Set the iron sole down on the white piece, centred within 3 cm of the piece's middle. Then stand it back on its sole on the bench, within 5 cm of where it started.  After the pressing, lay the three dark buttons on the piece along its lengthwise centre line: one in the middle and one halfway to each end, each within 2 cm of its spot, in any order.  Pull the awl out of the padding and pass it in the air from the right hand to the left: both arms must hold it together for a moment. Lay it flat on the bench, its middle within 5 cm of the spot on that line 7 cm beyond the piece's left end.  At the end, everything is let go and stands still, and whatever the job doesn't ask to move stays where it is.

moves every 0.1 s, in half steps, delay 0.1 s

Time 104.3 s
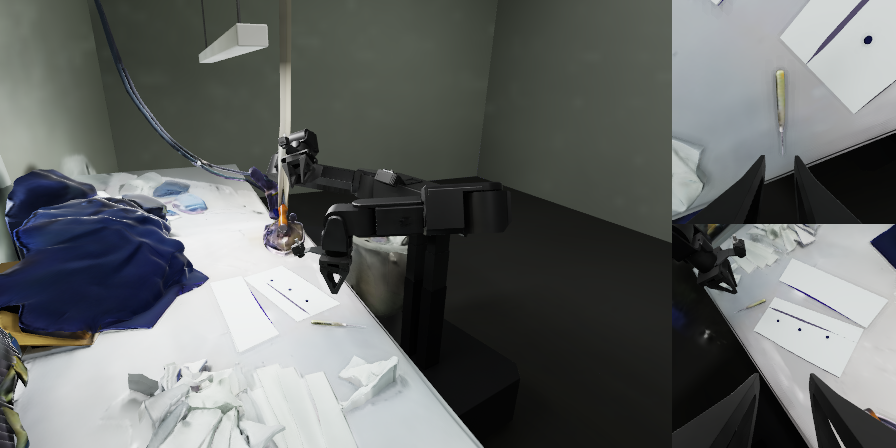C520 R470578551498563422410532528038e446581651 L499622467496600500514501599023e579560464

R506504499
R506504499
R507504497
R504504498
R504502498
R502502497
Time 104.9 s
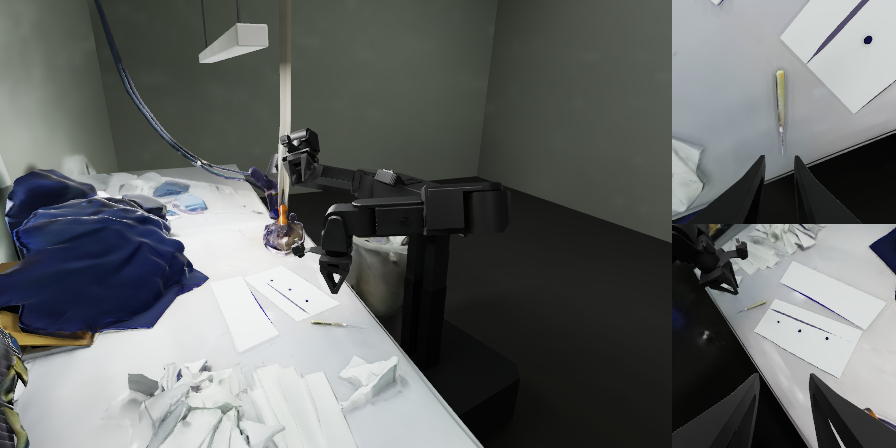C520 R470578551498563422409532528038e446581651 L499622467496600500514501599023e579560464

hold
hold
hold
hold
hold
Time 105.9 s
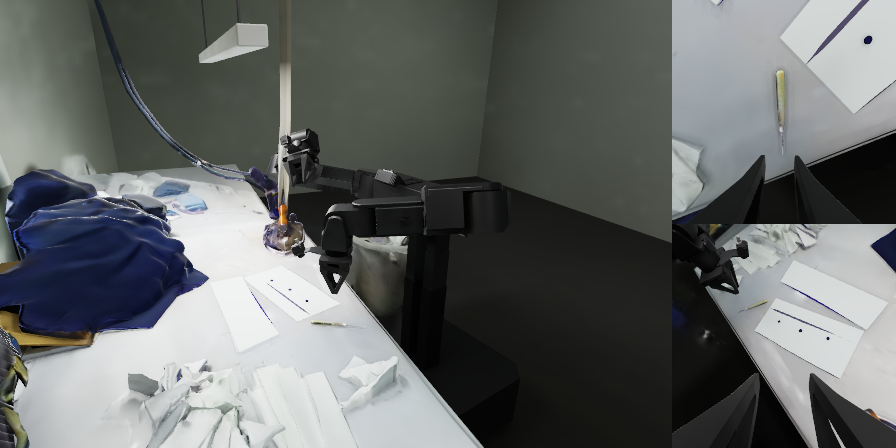C520 R470578551498563422409532528038e446581651 L499622467496600500514501599023e579560464

hold
hold
hold
hold
hold
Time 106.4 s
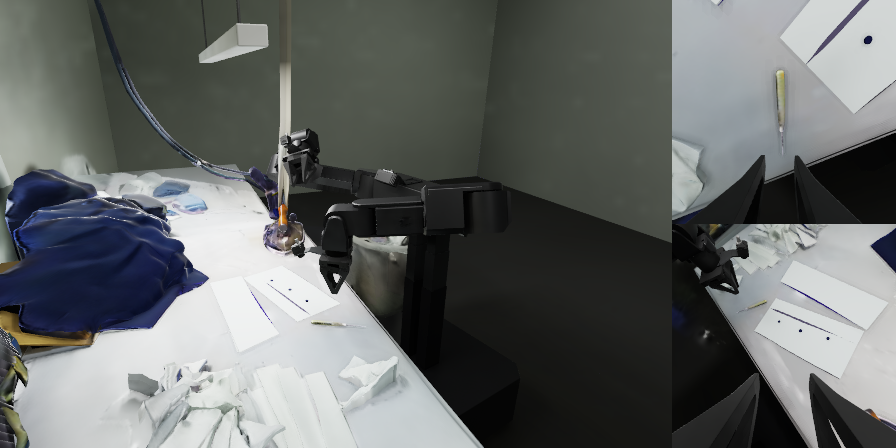C520 R470578551498563422409532528038e446581651 L499622467496600500514501599023e579560464

done
